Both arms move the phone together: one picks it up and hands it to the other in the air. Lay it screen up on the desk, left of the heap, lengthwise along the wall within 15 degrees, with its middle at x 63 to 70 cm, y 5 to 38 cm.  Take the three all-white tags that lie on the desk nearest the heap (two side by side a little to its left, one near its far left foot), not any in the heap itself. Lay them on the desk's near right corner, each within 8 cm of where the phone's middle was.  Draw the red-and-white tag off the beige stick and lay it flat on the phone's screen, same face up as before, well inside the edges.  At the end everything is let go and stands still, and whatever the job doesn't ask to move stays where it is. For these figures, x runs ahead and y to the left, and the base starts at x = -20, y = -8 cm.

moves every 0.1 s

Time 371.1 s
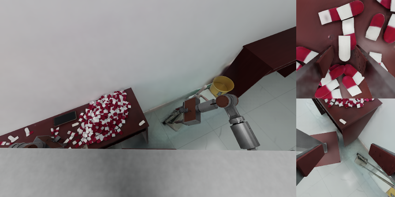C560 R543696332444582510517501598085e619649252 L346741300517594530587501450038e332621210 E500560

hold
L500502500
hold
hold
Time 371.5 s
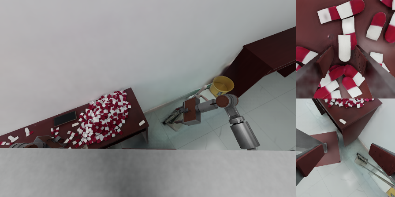C560 R543696332444582510517501598085e619649252 L346742299517594530587501450038e332621210 E500560

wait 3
L500501500
L500501500500501500495
L500500500500501500495
L500500500500500500495
L500500500500500500495
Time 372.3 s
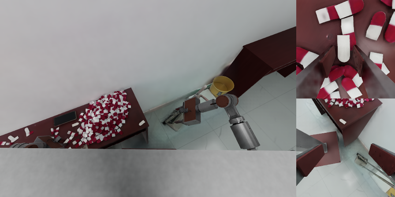C560 R543696332444582510517501598085e619649252 L346742299517594530586501449031e332621210 E500560

L500500500500500500495
L500500501500500500495
L500500500500500500495
L500500500500500500495
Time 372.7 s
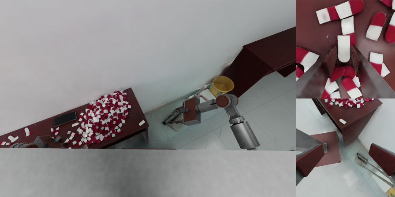C560 R543696332444582510517501598085e619649252 L346742300517594530586501449025e332622211 E500560

L500500500500500500495
L500500500500500500495
L500500500500500500495
L500500501500500500495
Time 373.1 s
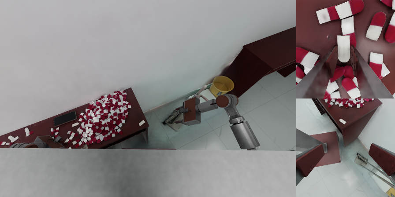C560 R543696332444582510517501598085e619649252 L346742300517594530586501449021e332622211 E500560

L500500500500500500495
L500500500500500500508
L501498500
L501497500
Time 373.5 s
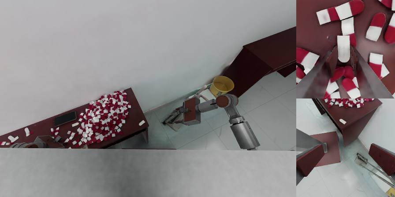C560 R543696332444582510517501598085e619649252 L347742300517594531586501450021e332621210 E500560

L500494500
L500492500
L499491500
L499490500
